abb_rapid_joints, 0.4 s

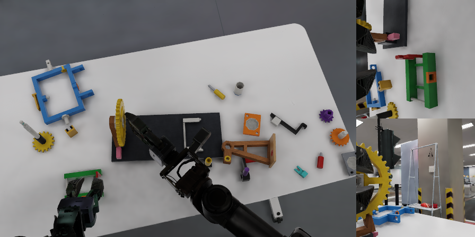R joints -13 -19 42 -90 -110 -4 7, 545 44 148, 82 57 0, 0 0 -100, 21. L joints -94 64 -139 -139 -87 14 -62, 396 173 127, 71 -9 -70, 12 99 0, 27. Camera 149 -28 1099, 36 -7 -93, -18 -98 0
T_ROB_R: MoveAbsJ [-13.1,-18.8,42.1,-89.6,-110.3,-4.4,7.4], vmax, fine, tool0;
T_ROB_R: g_MoveTo 20.6;
T_ROB_L: MoveAbsJ [-94.4,63.9,-138.8,-139.2,-86.8,14.1,-62.2], vmax, fine, tool0;
T_ROB_L: g_MoveTo 27.3;

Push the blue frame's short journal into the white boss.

T_ROB_R: MoveAbsJ [-10.4,-22.3,42.7,-93.7,-111.1,-5.8,7.9], vmax, fine, tool0;
T_ROB_R: g_MoveTo 20.9;
T_ROB_L: g_MoveTo 28.5;
